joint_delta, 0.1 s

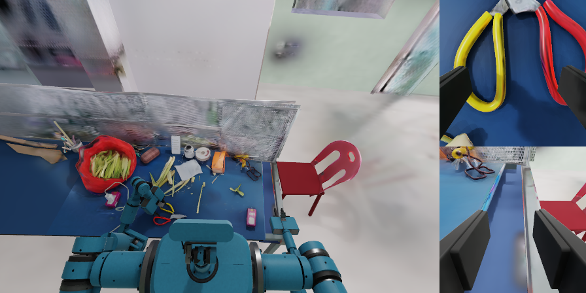R joints 69 -89 76 115 -31 -29 -152, 380 -424 78, 93 -1 -37, 0 -100 2, 34. L joints -106 -89 112 -117 -30 126 70, 387 303 41, -9 -28 -96, -94 35 -1, 72. Camera -112 -31 1235, 65 -2 -76, 1 -100 3

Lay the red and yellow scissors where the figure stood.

R500500500500500500500501 L504498498493504502492501
